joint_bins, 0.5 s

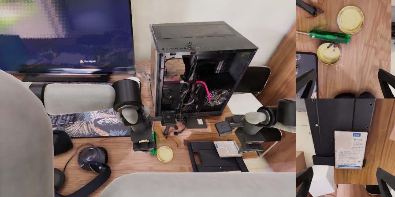R joints -9 100 -31 -147 -5 32 -53, 341 -271 106, 0 5 -100, 100 8 0, 89. L joints -56 53 -78 -135 30 67 -21, 331 69 142, 4 -17 -98, -99 -12 -2, 89. Torso joints 697. Base. Camera 64 60 616, 70 0 -71, 0 -100 0

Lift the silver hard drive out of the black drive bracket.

110 92 83 149 91 143 114 252 92 108 84 139 74 96 78 253 128 128 128 128
